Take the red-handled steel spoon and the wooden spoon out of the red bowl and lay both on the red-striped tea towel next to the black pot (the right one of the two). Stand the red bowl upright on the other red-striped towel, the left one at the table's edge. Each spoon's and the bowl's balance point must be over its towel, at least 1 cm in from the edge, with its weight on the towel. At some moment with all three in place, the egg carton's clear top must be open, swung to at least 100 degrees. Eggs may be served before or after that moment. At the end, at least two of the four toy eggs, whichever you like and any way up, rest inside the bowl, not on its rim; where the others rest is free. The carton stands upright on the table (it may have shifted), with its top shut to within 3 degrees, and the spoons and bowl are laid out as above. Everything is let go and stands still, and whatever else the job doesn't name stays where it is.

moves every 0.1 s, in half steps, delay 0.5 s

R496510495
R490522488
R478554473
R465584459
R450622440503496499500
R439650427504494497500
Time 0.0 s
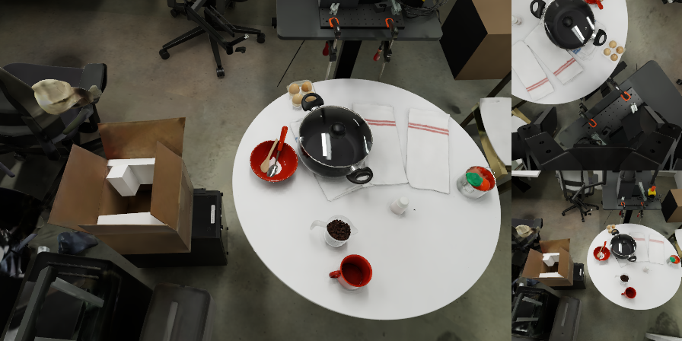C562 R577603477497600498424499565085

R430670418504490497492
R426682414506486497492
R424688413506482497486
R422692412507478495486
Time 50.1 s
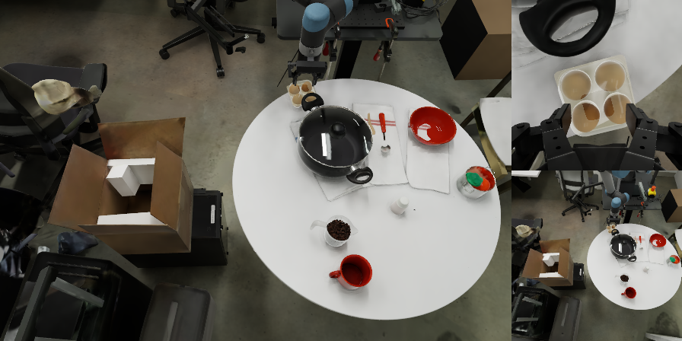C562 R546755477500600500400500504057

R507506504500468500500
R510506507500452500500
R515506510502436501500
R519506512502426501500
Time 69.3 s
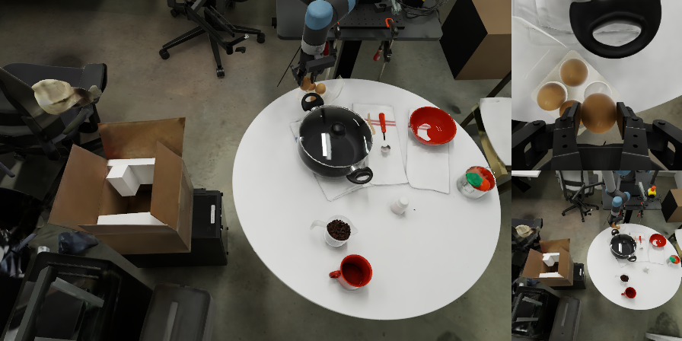C562 R548749476500600500405500468037

R500494500
R500496500
hold
hold
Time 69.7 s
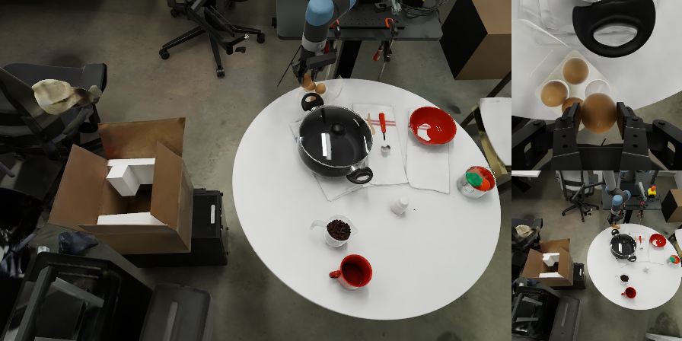C562 R548747476500600500405500468037

hold
hold
hold
R505490498
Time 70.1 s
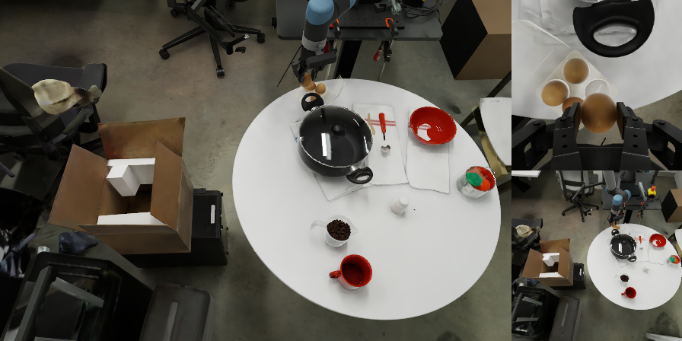C562 R548747476500600500405500468037

R513476496
R539446486
R562416476
R603402459
R637394445
R668408434
R689424428
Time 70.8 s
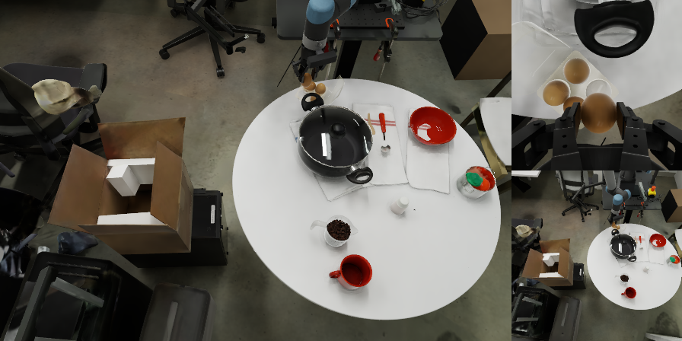C562 R549745476500600500405500468037

R704444422
R710462418
R715478416
R716490415
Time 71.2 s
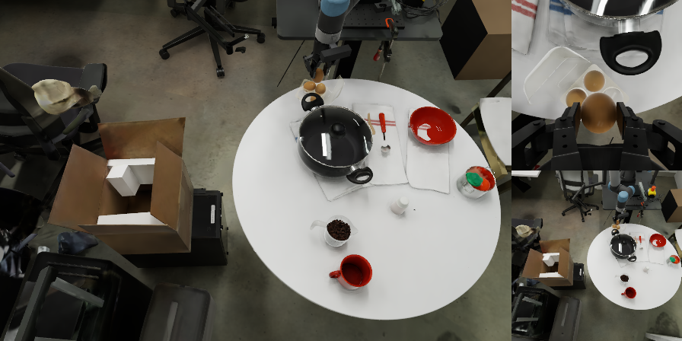C562 R561733471500600500405500468037

R717504413
R717514413
R717526413
R716538415
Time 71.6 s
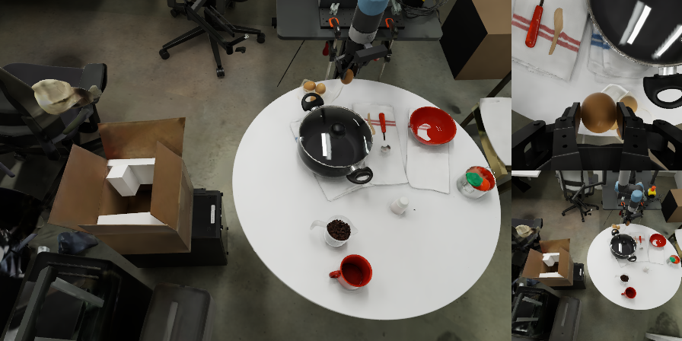C562 R582727463500600500405500468037

R714554418
R711566421
R703584423
R695600426
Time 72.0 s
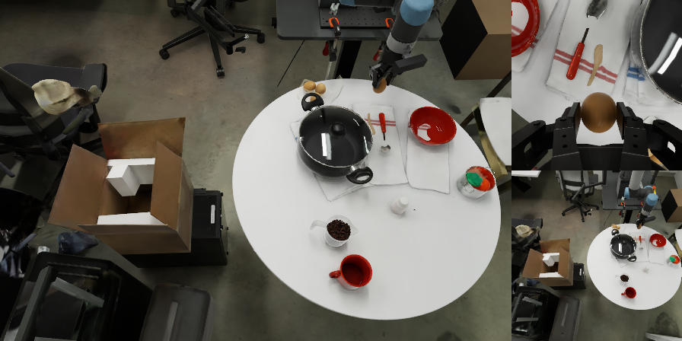C562 R608727452500600500405500468037

R666614438
R640626449
R600622464
R568616477
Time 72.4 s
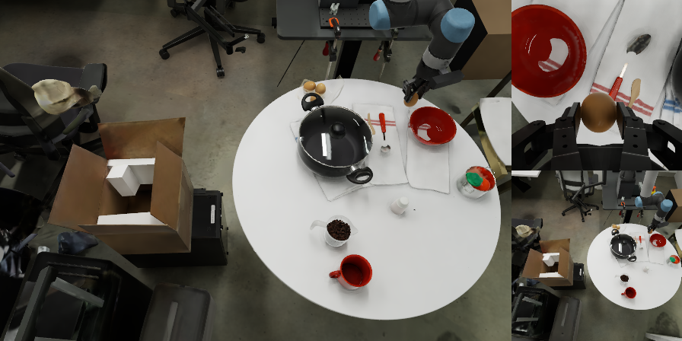C562 R633732442500600500405500468037

R540606487
R524598492
R513584498
R507570499
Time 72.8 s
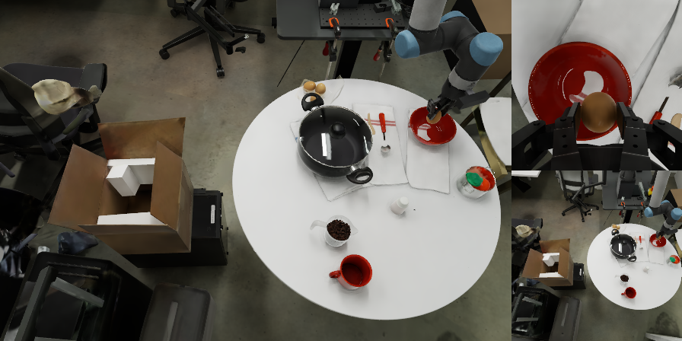C562 R654745433500600500405500468037

R503550499
R502532501
R500520500500498500517
R500512500500498500517
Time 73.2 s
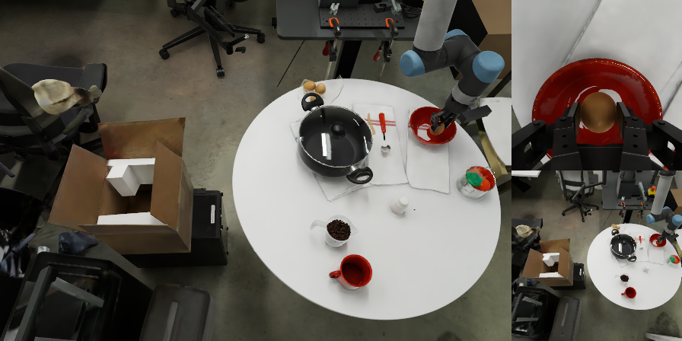C562 R661758431500600500405500468037

R500510500500498500517
R500508500500500500517
R500506500500500500512
hold
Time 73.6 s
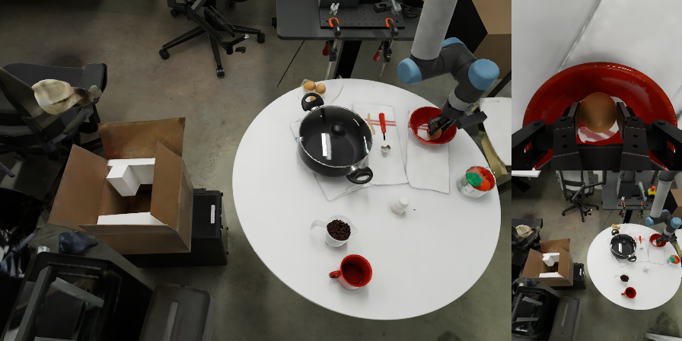C562 R661763431500600500405500468037

hold
hold
hold
hold
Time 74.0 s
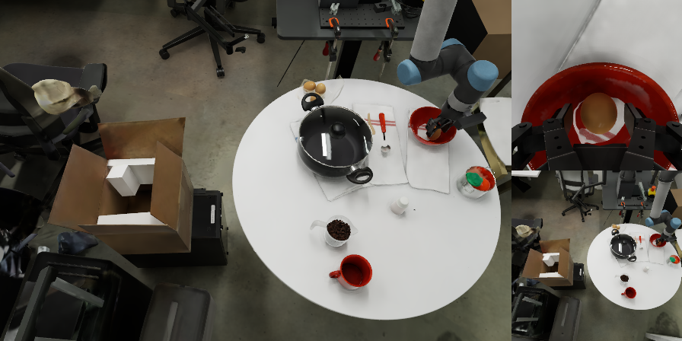C562 R661764431500600500406500467053

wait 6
R500484500
R500470500
R486436493
R471404482500498500500
R427384471500490500500
R389372462500482500500
R348380475500468500500
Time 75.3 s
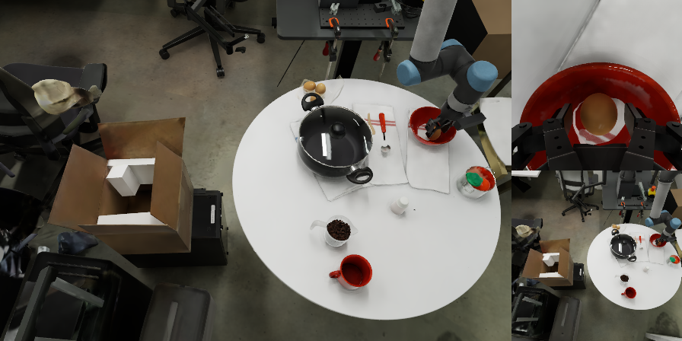C562 R661765431500600500405500467054

R322390490500456500500
R303410519500446500500
R294426539500440500500
R291442562500436500500
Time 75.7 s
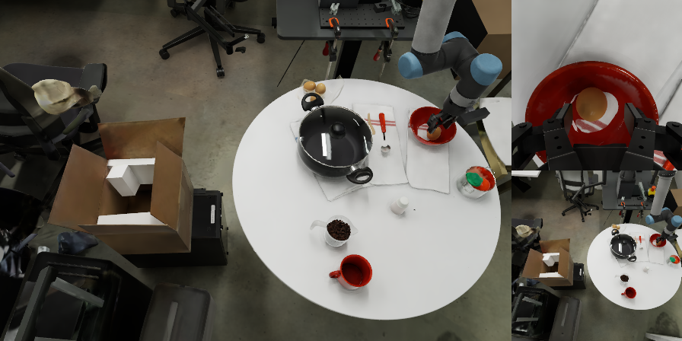C562 R658755430500600500406500466054

R290456577500434500500
R293468593500436500500
R297478604500438500500
R303488613498442499500
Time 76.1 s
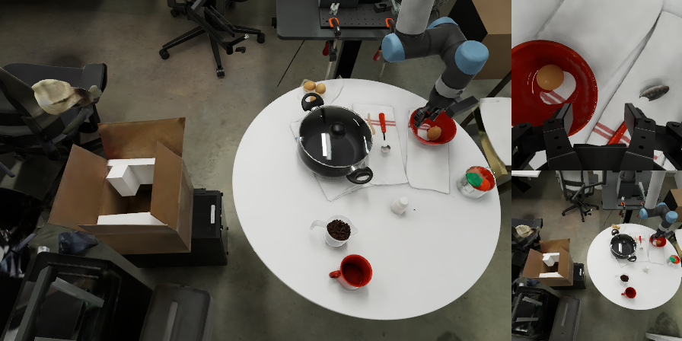C562 R638742428500600500413500451054

R307496623498448499500
R314504631498456499500
R319512638498462499500
R328522647500472500500
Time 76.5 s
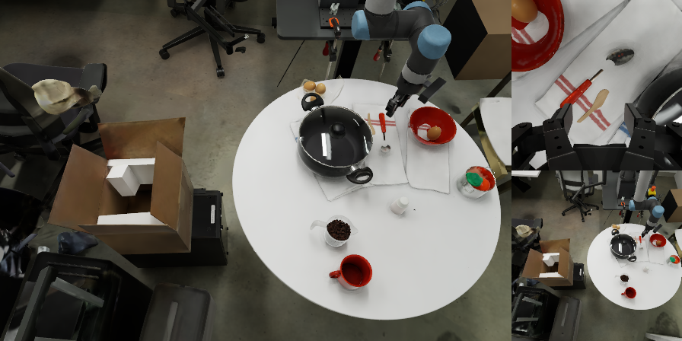C562 R613737437500600501429501430054

R335530655500480500500
R349536658500486500500
R363540658500492500500
R384540645
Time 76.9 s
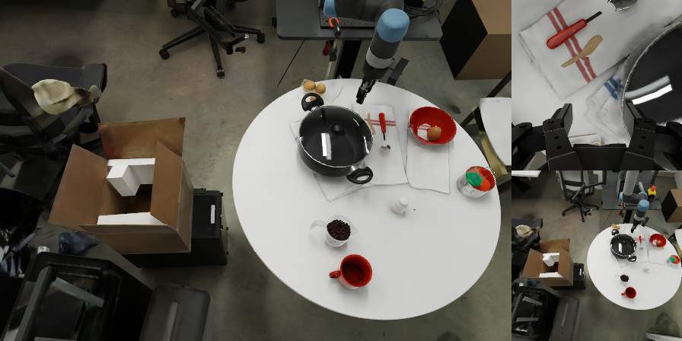C562 R589736451500600500446500416054

R404538628
R429530601
R449524575
R470514550
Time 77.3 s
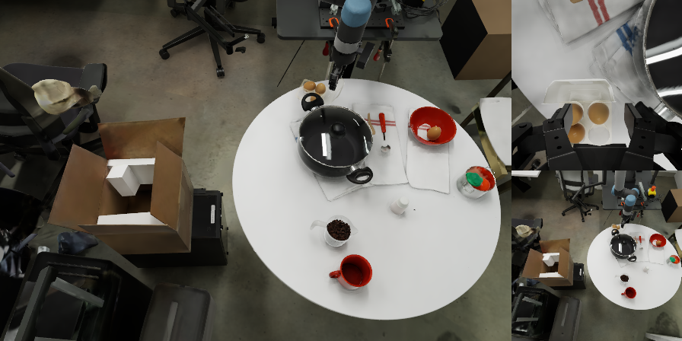C562 R566740471500600500456500410054

R482510529
R492504516
R497504510
R499502506
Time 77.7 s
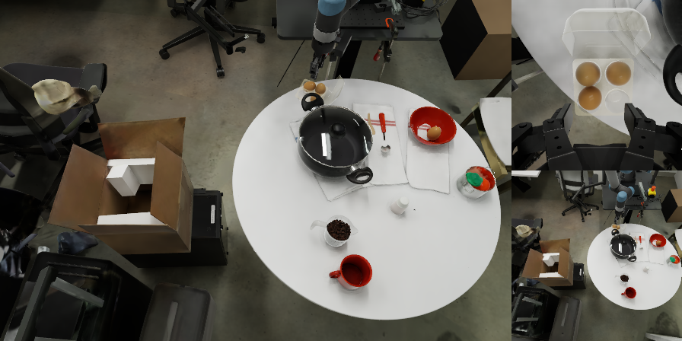C562 R555744485500600500456500410054

R502502505
R503500504
R501500503
hold
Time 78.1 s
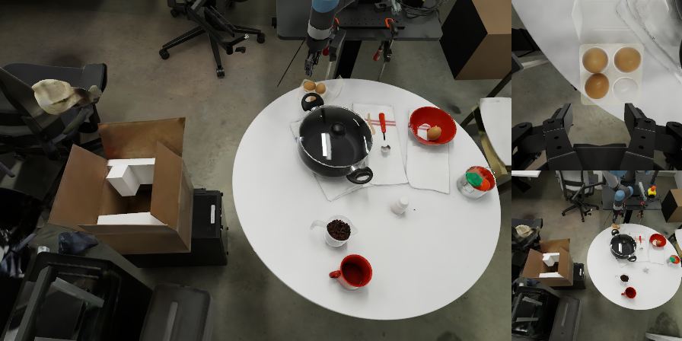C562 R553745488500600500456500410054

hold
hold
hold
R503512499500504500500
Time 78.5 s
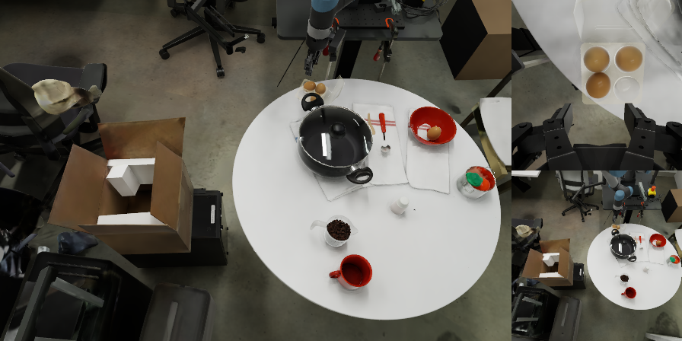C562 R553745489500600500456500410054

R505522496500508500500
R508548493500518500500
R510570489499524502500
R510580489499524502500
R507584490499520502500
R506582492500512500500
R503580495500506500500
R501568494
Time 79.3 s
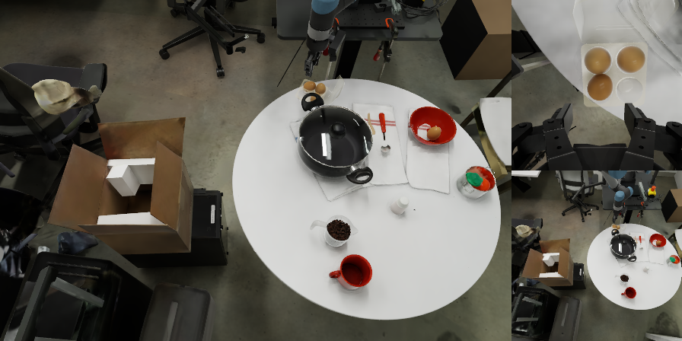C562 R554749489501600500452500412054

R500556496
R500538496
R500524496
R499514497
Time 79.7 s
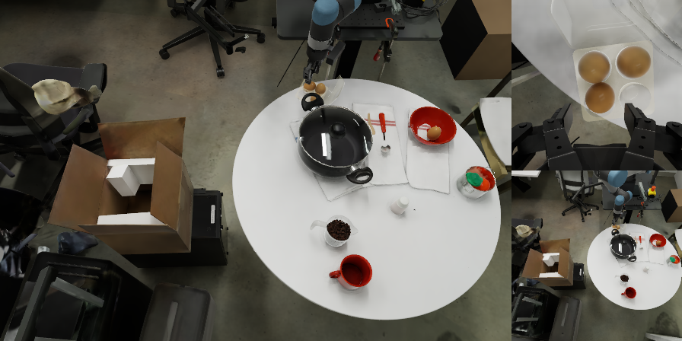C562 R555759488500600500446500416054

R497508496
R497504496499500502460
R499502497499500502460
R499500497500500500460
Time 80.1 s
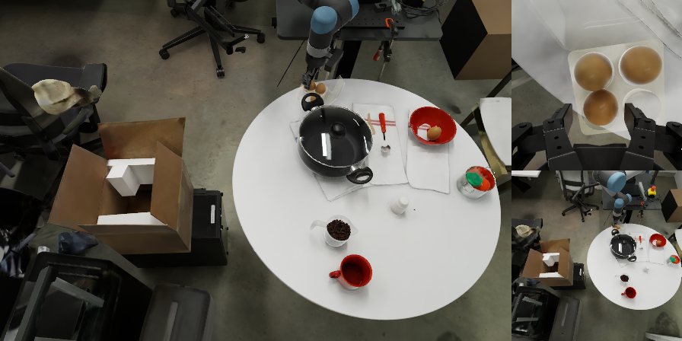C562 R555765488501600500445501416054

hold
R500498500500500500462
R500498500500500500463
R500486500500500500463
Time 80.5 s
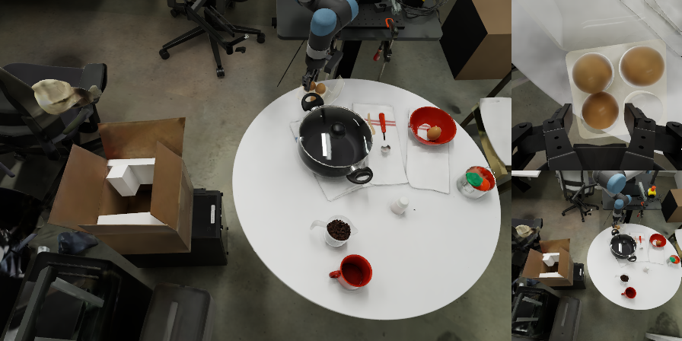C562 R555766487500600500445500416053

R500474500500500500463
R500444500
R500420500
R500402500
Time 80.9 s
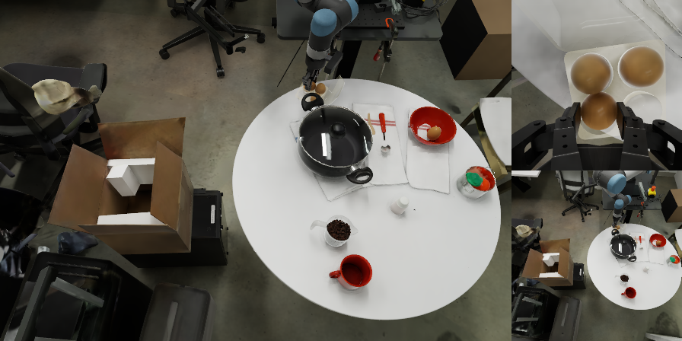C562 R555766487500600500445500416037

R502394501
R501408503
R501424503
R501448503
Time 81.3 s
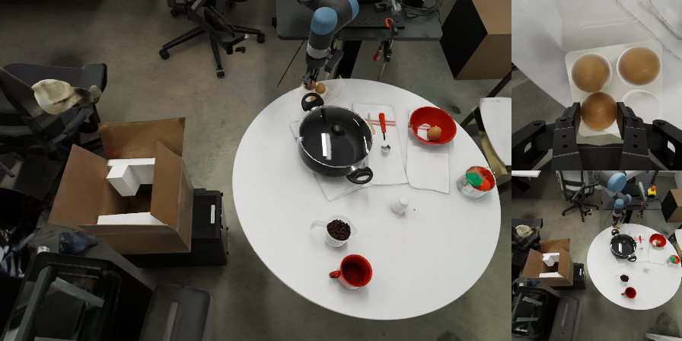C562 R555764487500600500445500416037

R501466503
R501480503
R501488503
R501492503
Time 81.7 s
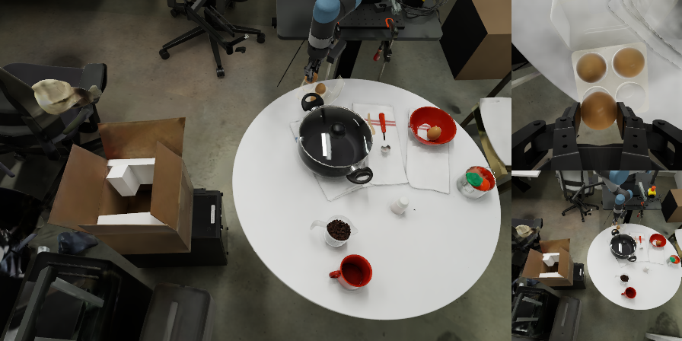C562 R554752487500600500445500416037

R499494502
R500496500
hold
hold
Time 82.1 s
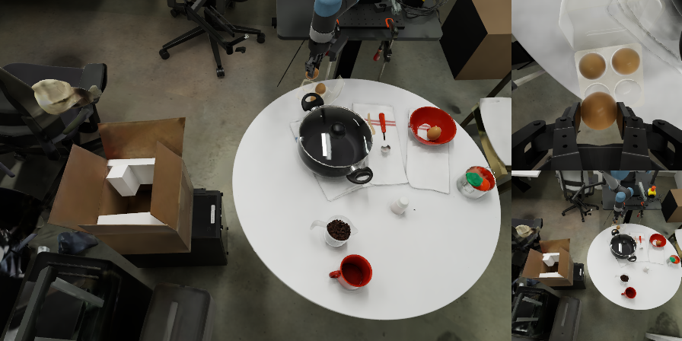C562 R555748487500600500445500416037

hold
hold
hold
R503490495
